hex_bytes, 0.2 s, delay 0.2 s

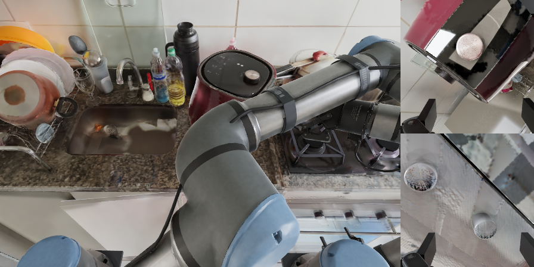R 478 923 301, -19 -2 98, -71 70 -12, 87. L 237 439 461, -79 26 55, -30 62 -73, 88. Camera 751, -1 77 64, 100 1 0

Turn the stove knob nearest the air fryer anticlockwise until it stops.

done
